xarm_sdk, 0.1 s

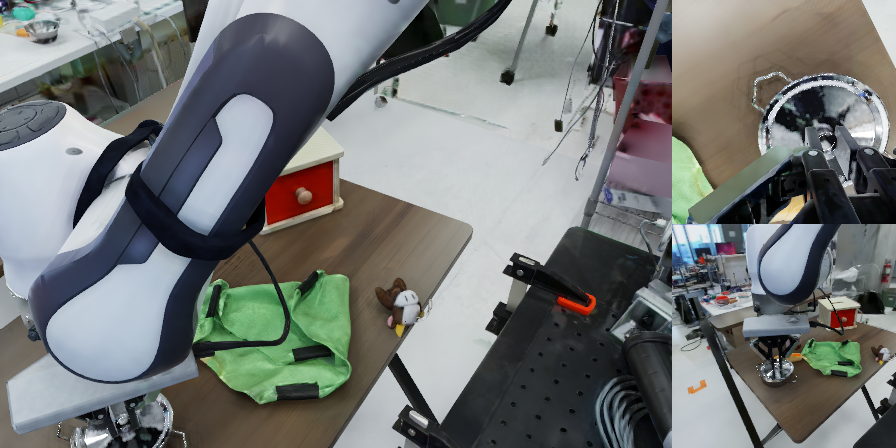R 595 298 57, -1 1 -100, 46 89 1, 18. Camera 208 438 610, 47 -60 -64, -79 -61 0
arm.set_servo_cartesian([594.8, 298.4, 56.6, 179.6, -0.8, 152.9])
arm.set_gripper_position(170)

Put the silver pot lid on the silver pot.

arm.set_servo_cartesian([603.0, 302.8, 45.1, 180.2, 0.2, 151.8])
arm.set_gripper_position(0)
